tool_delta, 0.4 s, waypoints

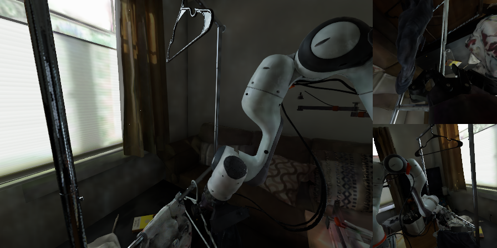R 67 491 526, -21 87 45, -91 -1 -41, 52. Camera 802, 0 18 98, 100 1 0

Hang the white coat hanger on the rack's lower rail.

R494486390500511498536
